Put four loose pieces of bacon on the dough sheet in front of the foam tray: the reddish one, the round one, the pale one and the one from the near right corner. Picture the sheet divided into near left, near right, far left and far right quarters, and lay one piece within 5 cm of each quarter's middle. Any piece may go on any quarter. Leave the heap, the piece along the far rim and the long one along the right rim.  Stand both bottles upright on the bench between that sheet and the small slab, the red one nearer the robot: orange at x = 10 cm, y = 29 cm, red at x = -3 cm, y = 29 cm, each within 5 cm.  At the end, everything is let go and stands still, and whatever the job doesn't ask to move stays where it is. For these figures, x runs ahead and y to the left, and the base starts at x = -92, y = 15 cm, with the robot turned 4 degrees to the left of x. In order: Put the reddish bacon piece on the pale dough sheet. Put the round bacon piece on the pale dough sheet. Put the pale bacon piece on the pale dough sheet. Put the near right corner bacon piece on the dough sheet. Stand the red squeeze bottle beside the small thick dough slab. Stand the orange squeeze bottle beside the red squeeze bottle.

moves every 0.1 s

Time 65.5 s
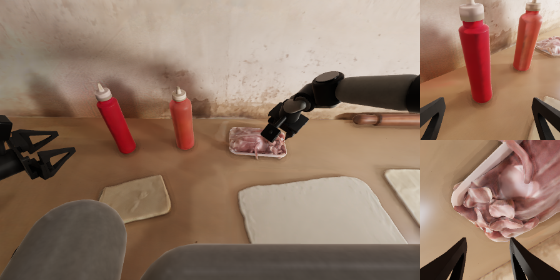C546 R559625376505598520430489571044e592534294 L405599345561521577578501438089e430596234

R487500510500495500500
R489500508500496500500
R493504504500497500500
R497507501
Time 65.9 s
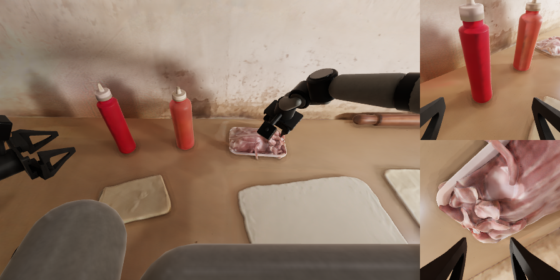C546 R556625379504598520427489568044e589536297 L405599345561521577578501438089e430596234

R498508500
R498508500
R497507501
R496505501
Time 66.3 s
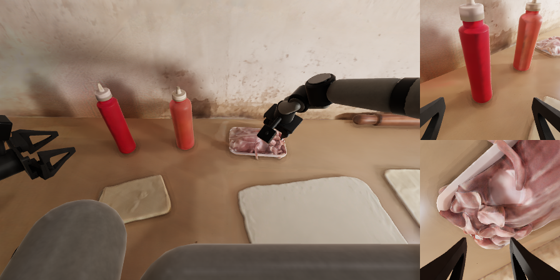C546 R557629378505598520428490568044e589537297 L405599345561521577578501438089e430596234

R496503501
R496500501
R497499501
R497499502
R498499502
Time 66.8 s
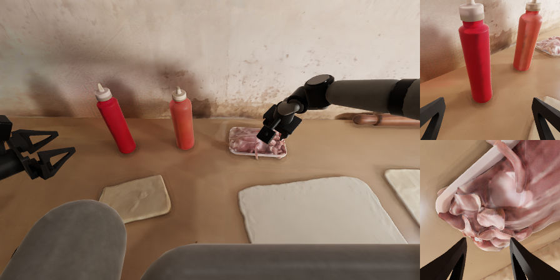C546 R556629379505598520427490568044e589538297 L405599345561521577578501438089e430596234

R498499501
hold
hold
R498505499503497504500
R497509499506494508500
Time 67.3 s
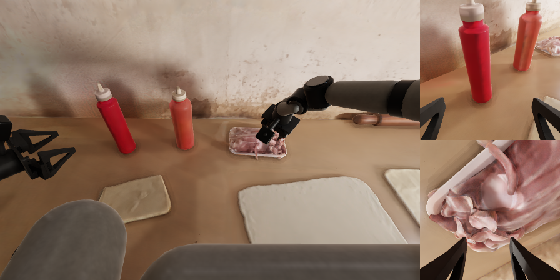C546 R554630379499597524425484564044e589538297 L405599344561521577578501438089e430596234

R500513496506493510500
R504513496506494510500
R504507497504497505500
R504506499
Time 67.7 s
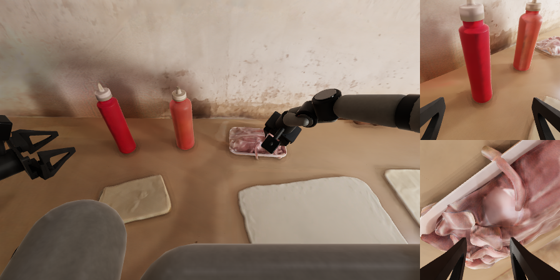C546 R554635378487595530423472557044e592542295 L405599345561521577578501438089e430596234

R501506501
R500506502
R499506503
R499507503
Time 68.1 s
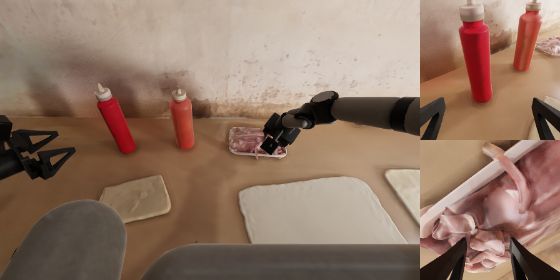C546 R554637379488595530423472557044e591543295 L405599345561521577578501438089e430596234

R499507503
R499504501
hold
hold
